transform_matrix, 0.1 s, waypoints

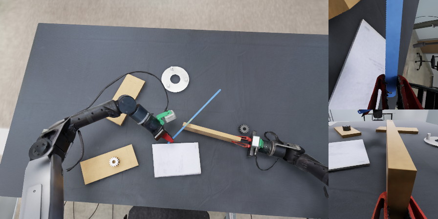R 372 -303 50, 27 95 -16, 96 -27 1, 16. L 368 -22 121, -50 -68 -53, -54 -23 81, 11. Camera 310 -7 872, 24 1 -97, -1 -100 -1
right matrix: 0.039 0.962 0.271 0.372 0.155 -0.274 0.949 -0.303 0.987 0.005 -0.159 0.050; gripper: 0.016
left matrix: 0.675 -0.543 -0.501 0.368 -0.694 -0.234 -0.681 -0.022 0.253 0.807 -0.534 0.121; gripper: 0.011

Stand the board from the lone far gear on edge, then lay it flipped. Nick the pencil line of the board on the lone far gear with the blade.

right matrix: 0.045 0.961 0.273 0.373 0.162 -0.276 0.947 -0.304 0.986 0.002 -0.168 0.048; gripper: 0.000
left matrix: 0.463 -0.760 -0.456 0.360 -0.825 -0.180 -0.536 0.008 0.325 0.624 -0.710 0.104; gripper: 0.000
